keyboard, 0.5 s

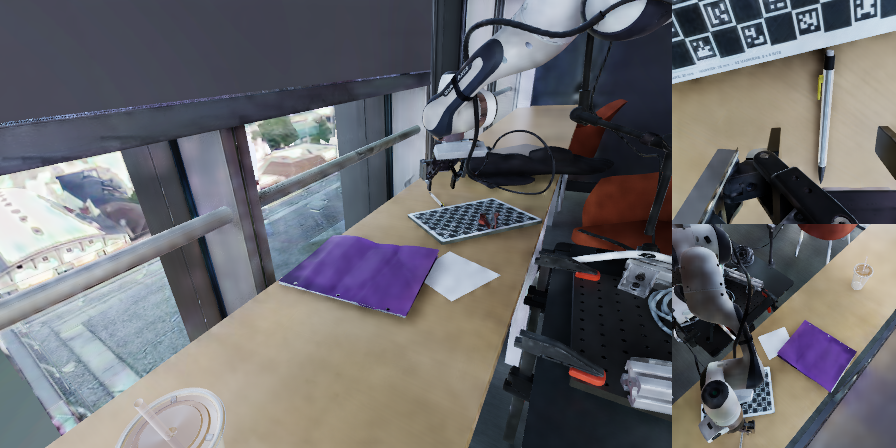R 303 361 1002, -2 98 20, -100 -2 -4, 68. Camera 414, -4 42 91, 100 9 0

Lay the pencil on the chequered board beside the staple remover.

> a1 x1
